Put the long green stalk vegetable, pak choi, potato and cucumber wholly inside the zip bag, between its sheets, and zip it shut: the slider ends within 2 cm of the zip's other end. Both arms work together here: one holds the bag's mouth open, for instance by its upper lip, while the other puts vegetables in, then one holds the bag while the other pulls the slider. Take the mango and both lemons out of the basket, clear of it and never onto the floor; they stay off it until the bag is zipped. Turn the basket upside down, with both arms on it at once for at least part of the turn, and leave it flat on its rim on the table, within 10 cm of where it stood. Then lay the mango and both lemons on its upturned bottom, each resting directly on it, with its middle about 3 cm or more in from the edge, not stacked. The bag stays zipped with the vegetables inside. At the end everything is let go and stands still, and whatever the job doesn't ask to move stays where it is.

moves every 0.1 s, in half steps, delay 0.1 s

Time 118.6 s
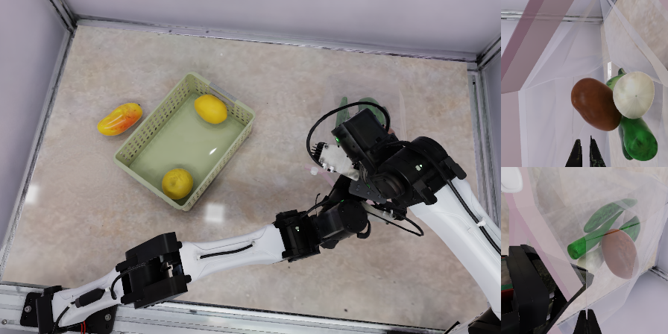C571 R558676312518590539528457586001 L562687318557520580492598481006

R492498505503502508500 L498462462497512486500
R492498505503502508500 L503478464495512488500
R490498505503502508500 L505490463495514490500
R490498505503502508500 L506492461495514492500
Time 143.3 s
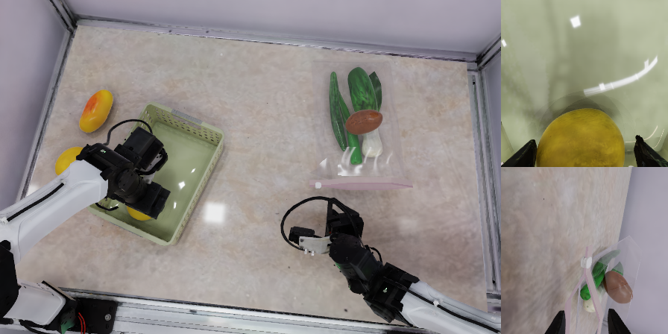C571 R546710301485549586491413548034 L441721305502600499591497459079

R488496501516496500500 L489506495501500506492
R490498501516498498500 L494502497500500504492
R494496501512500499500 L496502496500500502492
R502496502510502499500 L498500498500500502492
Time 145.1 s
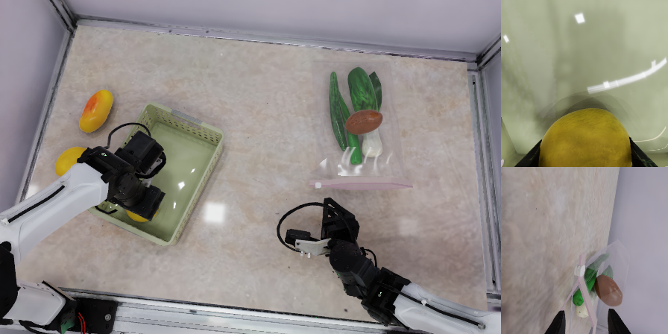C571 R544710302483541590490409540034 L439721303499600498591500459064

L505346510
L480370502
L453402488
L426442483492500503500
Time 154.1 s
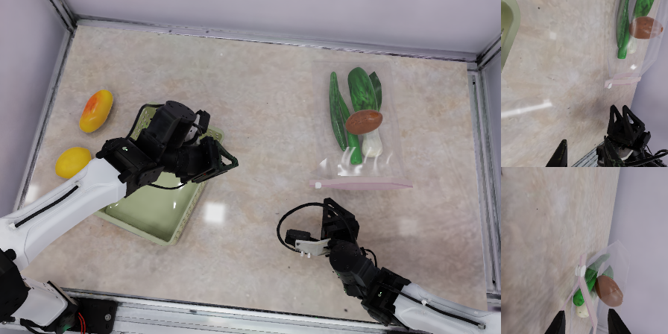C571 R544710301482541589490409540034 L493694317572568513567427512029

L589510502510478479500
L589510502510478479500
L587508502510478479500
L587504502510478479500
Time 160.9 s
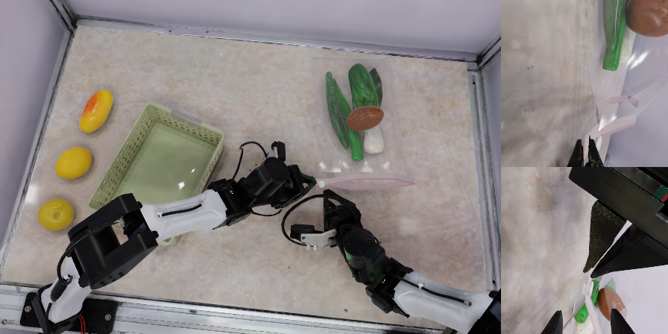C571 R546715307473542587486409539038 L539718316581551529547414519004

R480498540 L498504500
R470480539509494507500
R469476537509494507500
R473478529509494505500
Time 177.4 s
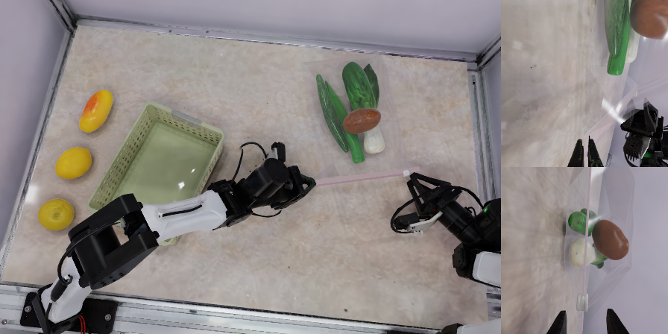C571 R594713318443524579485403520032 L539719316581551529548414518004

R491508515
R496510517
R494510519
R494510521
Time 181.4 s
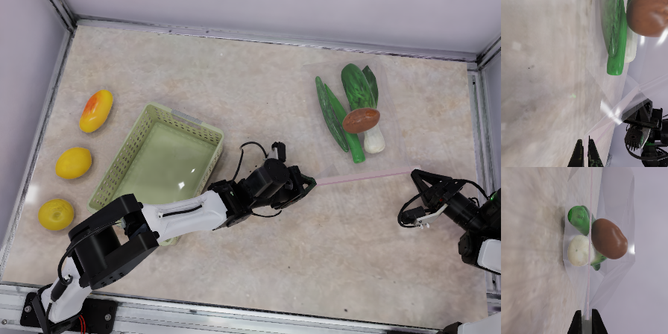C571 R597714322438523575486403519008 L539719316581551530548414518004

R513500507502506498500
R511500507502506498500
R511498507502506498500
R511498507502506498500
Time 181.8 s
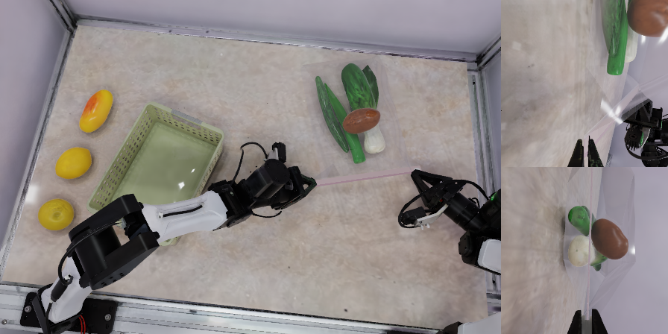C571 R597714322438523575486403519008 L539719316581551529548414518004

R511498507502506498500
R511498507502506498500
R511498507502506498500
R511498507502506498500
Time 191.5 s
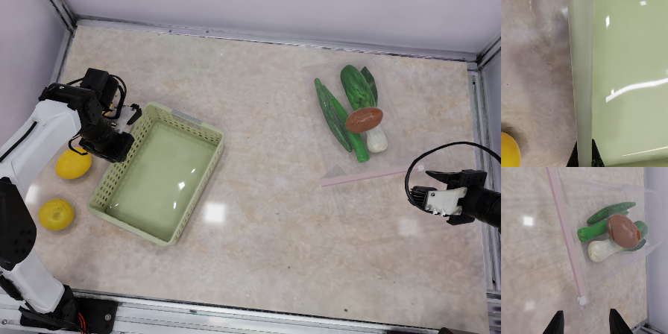C571 R593691309459572556507442581036 L426717330509599494591489460005

L504502502
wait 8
R485498495493504511500 L506472501504500498496
R471494491484506522500 L508442501510500495496
R467494491482508526500 L508432501510500495496
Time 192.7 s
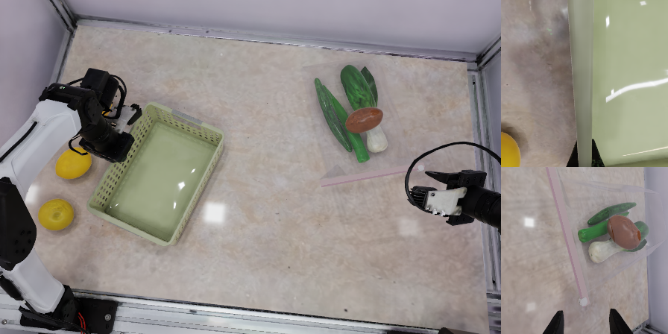C571 R592691309458572555509443582036 L426717330509599494591489460005

R455492490477510532507 L523414506523502488496
R447490491474512539507 L533396507534502483496
R435490488470514545510 L545390506544502478496
R429494489468516547505 L555400503548504473496
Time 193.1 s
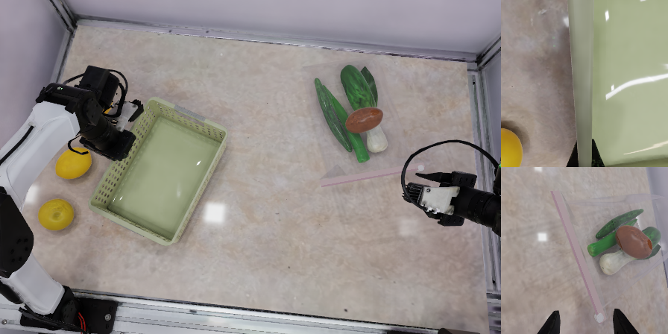C571 R585691307450572549519454587043 L429711331511599502590491457005

R427496489469518549508 L558416502545504472496
R427500489467518549505 L559426508545504472496
R427506489467518551508 L560424514547502469496
R427510489465518552505 L562418520549502467496
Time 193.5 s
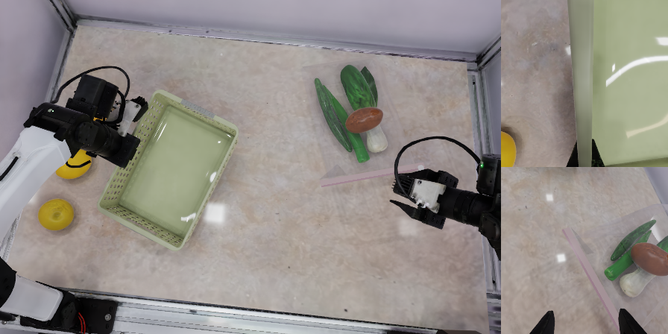C571 R575690305439567543533473590052 L436703329520596520587492452005

R427508491467518551508 L546426522540502472496
R427504493467518551505 L532438523528500479496
R427500497469520551508 L518450520519498484496
R428498499469520551505 L509460513513498487496
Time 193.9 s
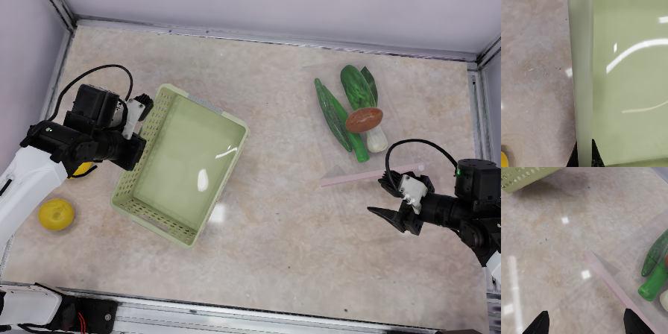C571 R564693302428559537544498590061 L442698331527590533586492449005

R428496499469520551508 L509462509511500489496
R428492501471518551505 L507464507511500489496
R428490503473518551508 L507466505509500491496
R428490503473520551505 L505470506507500491496
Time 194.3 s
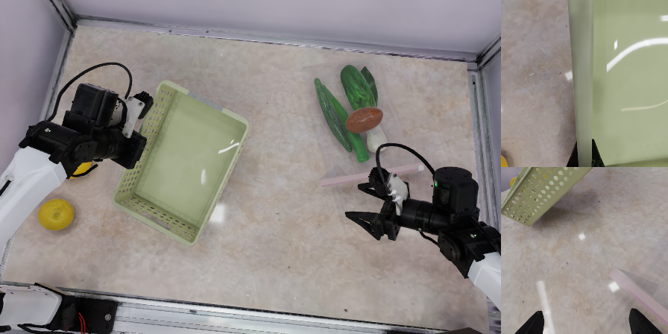C571 R553695300420549534550523584069 L443696331529589535586491449005

R430488503473520551508 L502482504504500496496
R430484505475520553505 L500492504
R433480511477522552508 L500496504
R435478512477524550505 L500496504
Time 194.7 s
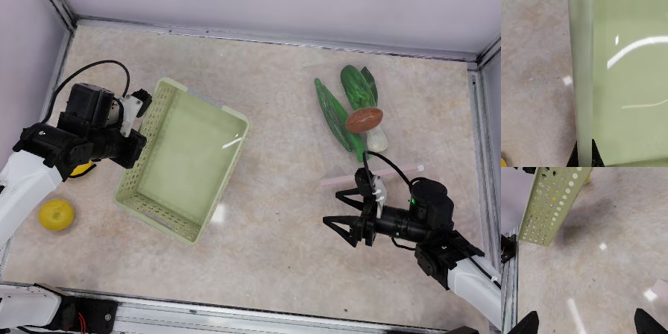C571 R543697297413539532548545575077 L444694331532587536585490449005

R435474514479526550508 L500496504
R437468516479528552505 L500496504
R439468516479530552508 L500498504
R441466516479532554506 L498500502
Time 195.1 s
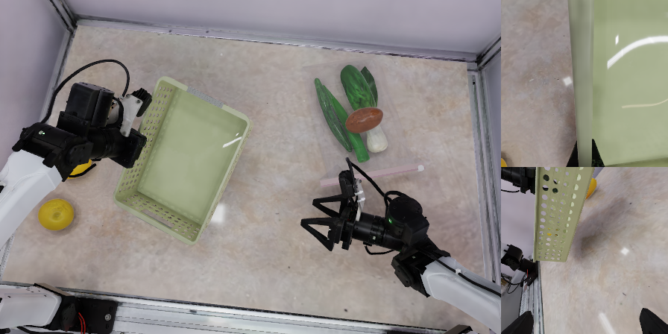C571 R530700295409526532541569560087 L444693331532587537585490449005

R443462516481532556508
R445458515481532556505 L498504500
R449456531490528545500 L498504500
R448450545499524534500 L498504500
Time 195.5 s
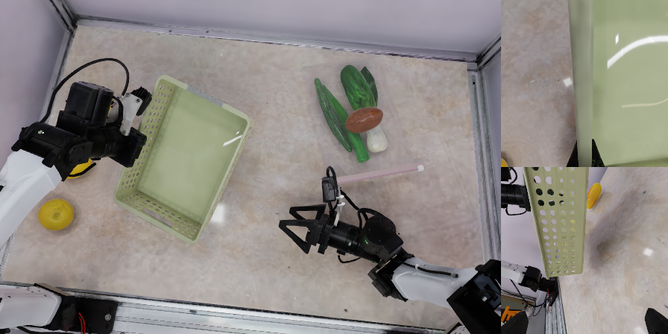C571 R519703293408515537531584544095 L444693332533587538585490449005

R446442563508520525500 L498506498
R438442568514518519500 L498508498
R461458550511514513500 L498506498
R464474542509512507500 L498504498
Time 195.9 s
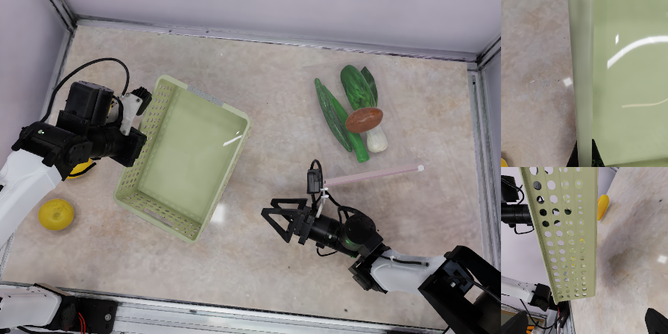C571 R509699299409507541525587542095 L444693332533587537585490449005

R469486537505512506500
R464486540504512504500
R473486531504510504500
R481486528504510504500
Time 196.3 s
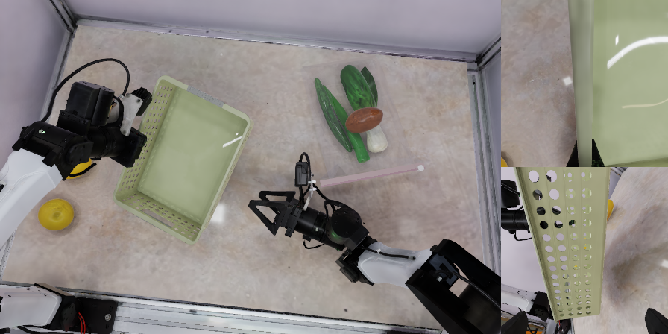C571 R503698302409505542524587542095 L444693332532587537585490449005

R485488528504510504500
R483490528504510504500
R482488526504510504500
R484486524506508503500
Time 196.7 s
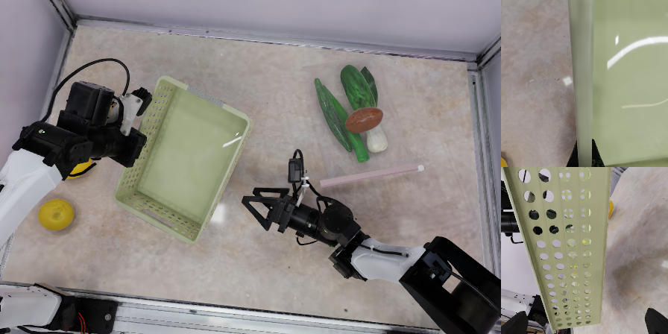C571 R500698304410505542525588542095 L444693332532587537585490449005

R484484524506508503500
R484486526506508503500
R488486521506510503500
R494486519506510503500
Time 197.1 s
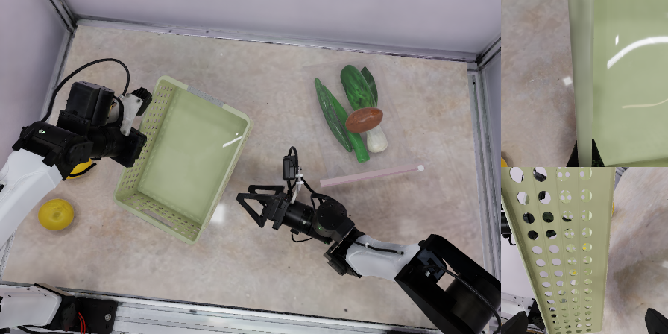C571 R498698306410505542524588542095 L444693332532587537585490449005

R498486516506510503500
R500484516506508503500
R502484516506508503500
R502484516506508503500
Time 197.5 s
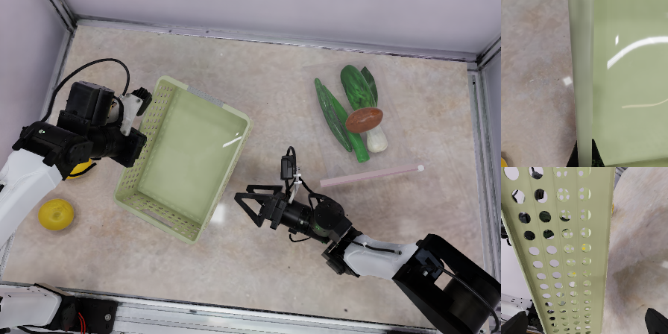C571 R497699306410505543525588541095 L444693332532587537585490449005

R501484514506508503500
R501488510504506504500
R501490506
R500492502
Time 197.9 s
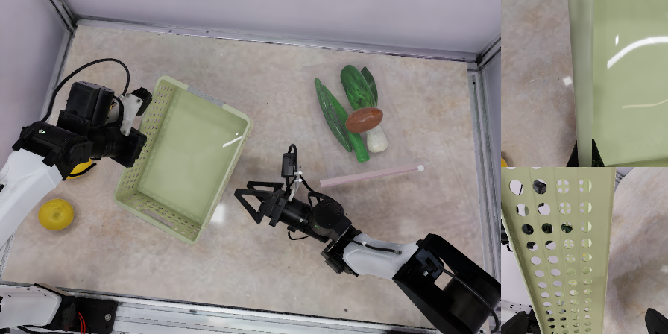C571 R497698308411504546526587541095 L444693332532587537585490449005

R500492498
R500492498
R498496498
hold
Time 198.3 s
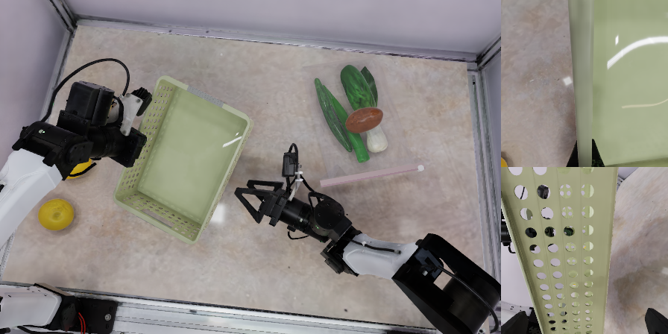C571 R497697308412503547525587542095 L444693332532587537585490449005

hold
hold
hold
R496494496495506486500
R491486495488514475500
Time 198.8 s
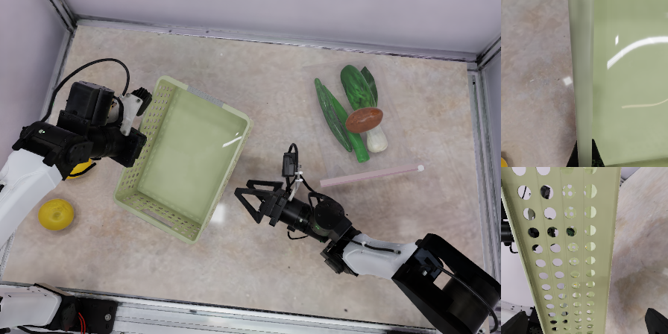C571 R497697308412503547525587542095 L444693332532587537585490449005

R487478493482522464500
R489462493482528460500
R491474509484526463500
R492510519483524466500
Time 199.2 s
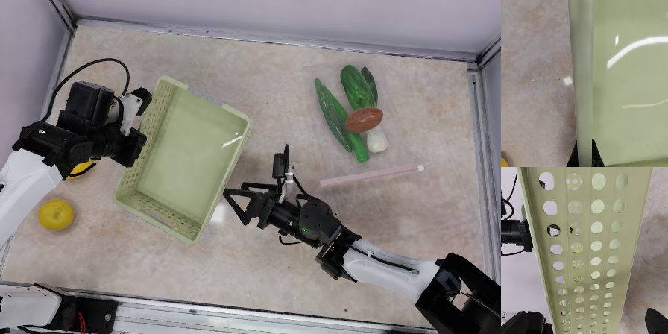C571 R492691306415514551537585537095 L444693332532587537585490449005

R493542529483518471500
R491554529486512477500
R486552525488508483500
R488546519493504489500
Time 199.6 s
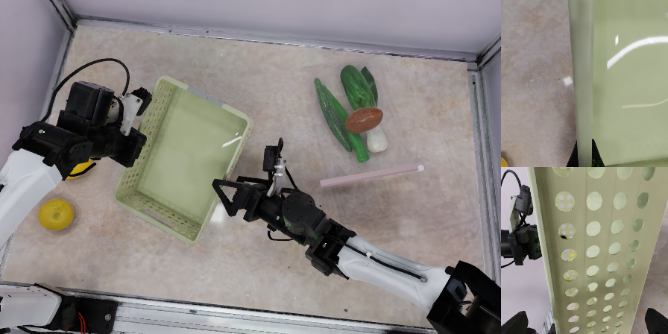C571 R489690310421524557547583531095 L444693332532587537585490449005

R489530515495500494500
R489518513498498500500
R489508513
R489500509507490513500
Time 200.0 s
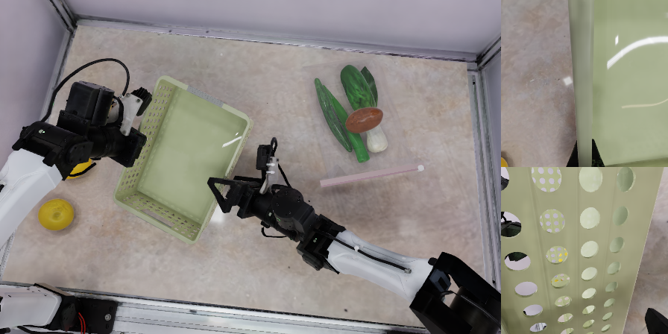C571 R486696312422527556549582528095 L444693332532587537585490449005

R491490509515482527500
R491486507520476536500
R494488505520474540500
R504490500515480531494
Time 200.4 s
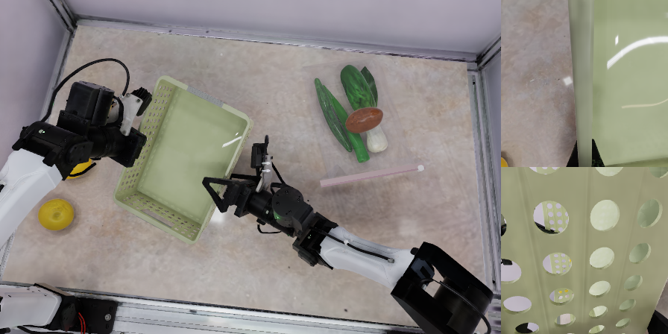C571 R483696313416515552538585536095 L444693332532587537585490449005

R505488491510486521494
R509484489503490512488
R509490493501494506488
R512502495496496502488
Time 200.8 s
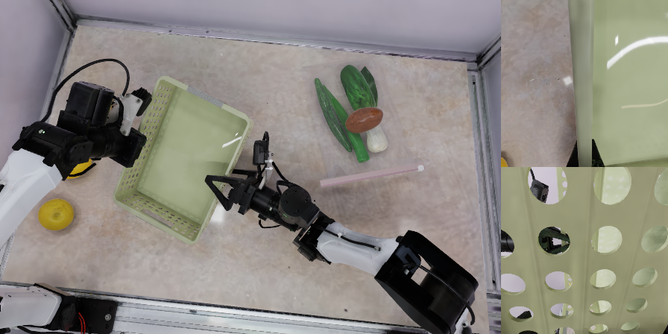C571 R483694314413504548528586544086 L444693332532587537585490449005

R509500493498496504488
R509500493498496504494
R505498491498494502494
R501496492498494502494 L496498504
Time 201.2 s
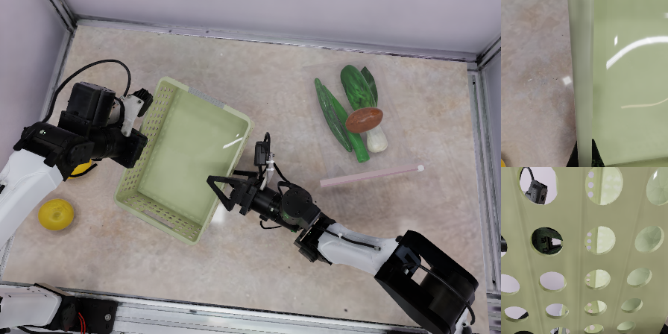C571 R483695314413504548528586543084 L444694331533587536585490448005

R501496494498494502504 L495498507
R501496494 L495498507
R499496494 L495498509
R499494494 L495498509
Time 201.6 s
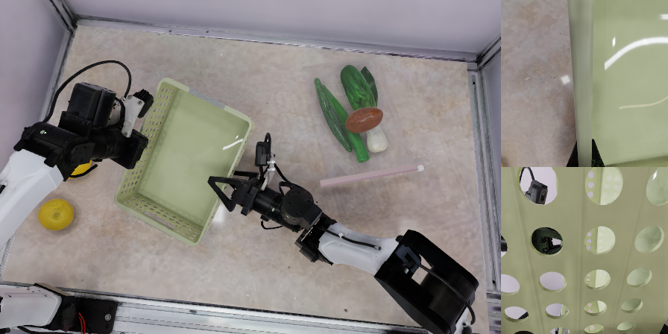C571 R484695313412504548527586543084 L445694330533588535585488449005

R497494494 L495498509
R497494494 L495498509
R497496494 L495498509
R497496494 L495498509
R497494494 L495498509
R497496494 L495498509
R497496494 L495498509
R497496494 L495498509
R500486500513498493500 L497488512518498494495
R502476504527498485500 L500480516531498487495
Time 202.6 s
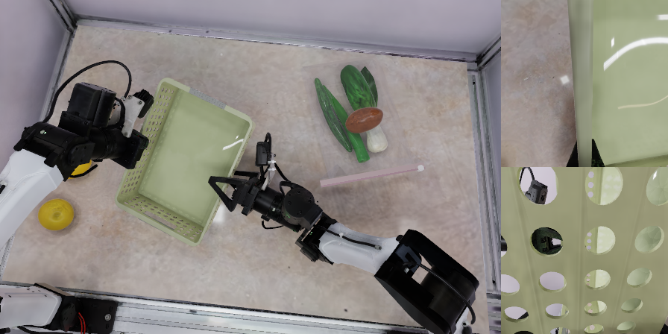C571 R484695313412504547527586543084 L445694330534587535585488449005

R505466508538498480500 L502470520544498482495
R507456513548498477500 L504456526552500479495
R510450519552500475500 L507450535558500476495
R510450523554500475500 L510450541560500476495
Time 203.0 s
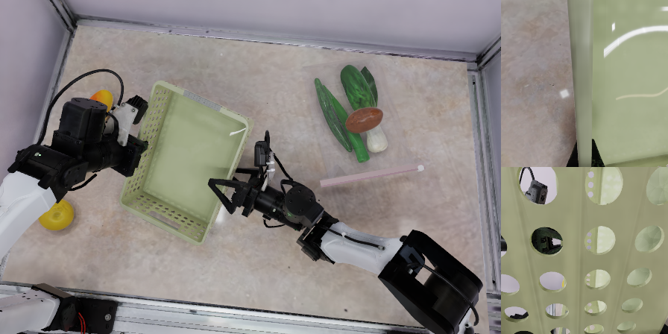C571 R484694313411504546532577555084 L445693329540579547585488448005

R508454523554500473500 L508454543560500476495
R508454525556500473500 L508452543560498476495
R506456525556500473500 L508454545562498476495
R506458524556500473500 L506454544562498476495
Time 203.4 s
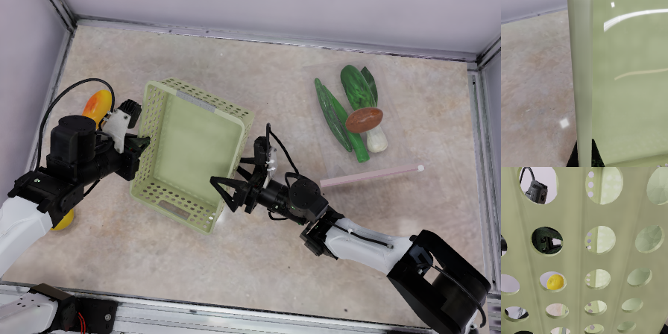C571 R486691316412504547540559570084 L447691332549561562583489445005

R506460524558500472500 L506456544564498476495
R506460524558498472500 L506454544564496474495
R506462524558498472500 L508454541564496474495
R508464523557498470500 L508458543564496474495
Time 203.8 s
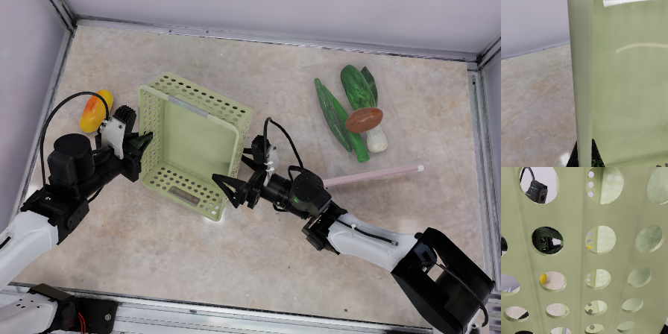C571 R487690319412504548545540580084 L448691334554543572582491443005

R506468522557498470500 L508458541564496474495
R504468520557496470500 L504458538564494472495
R499468512544494478500 L499456528550494479529
R494470505531494485500 L492454519539492486529
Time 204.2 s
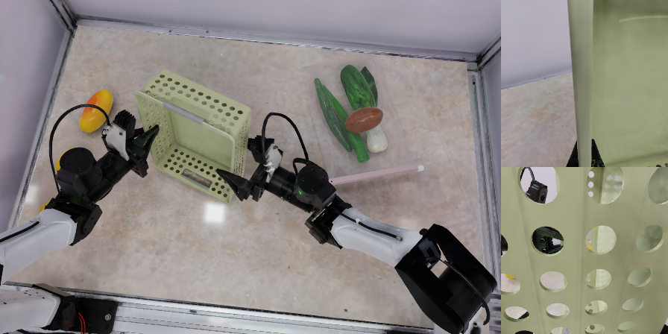C571 R490689323413504549549513586084 L451691340559516579580495441007

R490472497521494490500 L489454511525492492525
R490470503516500494500 L504466500518498494500
R488478503513502493500 L504478500510498495500
R488482503509502493500 L504486500508498495500
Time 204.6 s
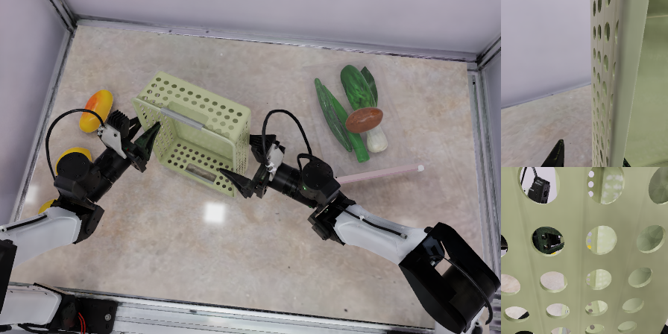C571 R491687323412503547547505588084 L449687342558505582582499442034

R490486503508502495500 L504492500
R494488503504504496500 L492500477
R496492502 L477508454
R498492504 L466512435494502501500
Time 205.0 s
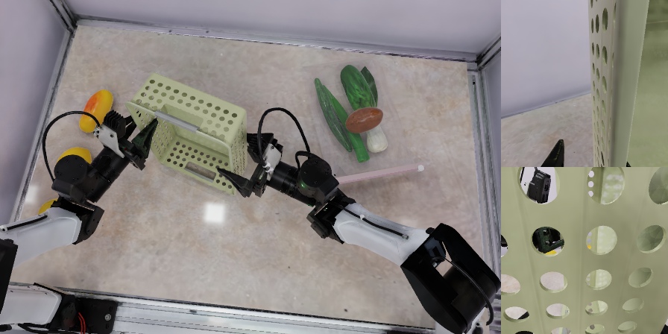C571 R489687323411505545545501589084 L448685341556500583583500444034

R503484512502508504500 L461500427
R512480521505510506500 L457500432494504501500
R516484525503512506500 L455512434488502503500
R521488528503512506500 L448524463473494509500
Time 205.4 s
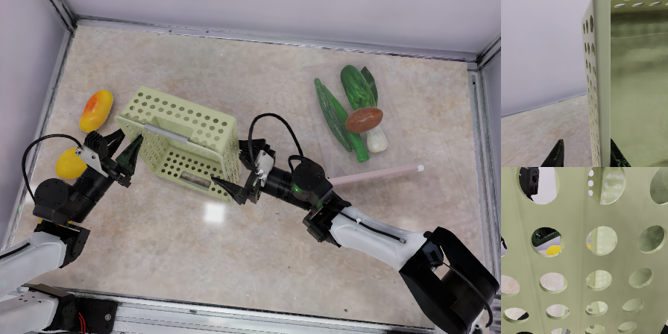C571 R486687319409506541541501591084 L441681331555496583583502445034

R521488528503512506500 L443530491459484512500
R516490523502510504500 L441538516447478515500
R502490502 L450546525437478518500
R486490483502494504500 L450550527433478518500
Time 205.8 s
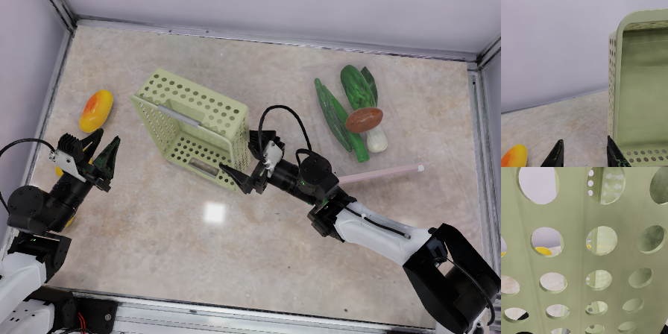C571 R492686326413506550550500587084 L431676329546502589589501454034

R479492474502490504500 L448554521431476519500
R475494470514490497500 L445554517433476516500
R477498470527492487500 L445550511435476516500
R480502476538494478500 L445546509437476516500
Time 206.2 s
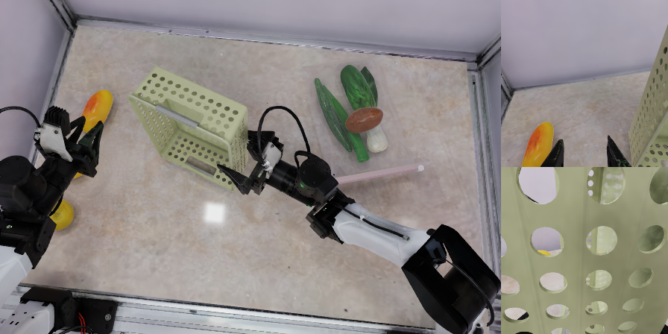C571 R490685324413503549549498587084 L422675335531523592595499468034

R484506479546496473500 L444544507437476516500
R486508483549498471500 L464544497449484511500
R487508485551500471500 L483544486460492506500
R485512489553502469500 L500546478470500503500
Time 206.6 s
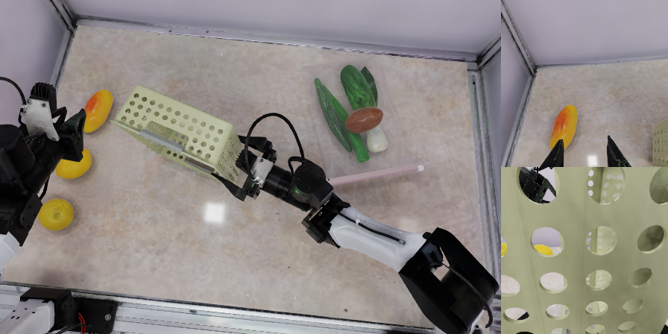C571 R487684321411502546545480587084 L414675340517540590598501481034

R485516493553504469500 L506538479476504500500
R486524499553504469500 L510526483482506500500
R486530505551504469500 L513520487484506498500
R485538513551506467500 L524518496474510504500
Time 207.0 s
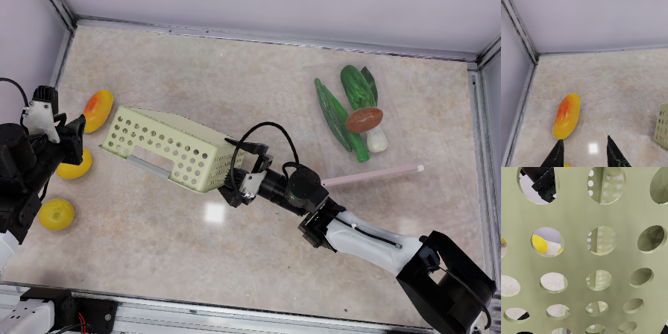C571 R484684318411501546540452578084 L412679338514548587599501484034

R482550518551506467500 L533514507463514510500
R478562522549506465500 L539514512453518515494
R476574524547506463500 L543522510447518517494
R478580526547508463500 L540534500444518520493
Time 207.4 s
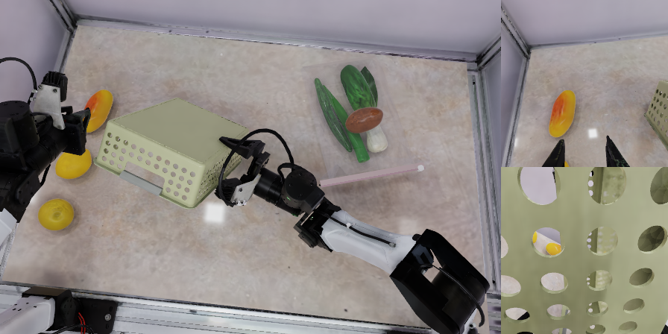C571 R482685320412500548534430563084 L416678342516559579598502479031

R479578528549508463500 L540540494442518520500
R479576528549508465500 L537540490446518519495
R479576528549508465500 L535536489450518519500
R481576528547506463500 L535534487454516519495
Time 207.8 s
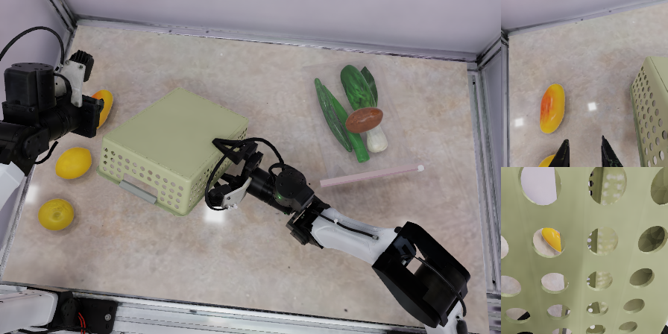C571 R480691323413501550524414544084 L423679347517576563595504469024

R482578526547506463500 L535530489456516518500
R486582521544504460500 L535528489458518520495
R490588517540504458500 L533526489458518520500
R493576513529502465500 L520524480465512515500
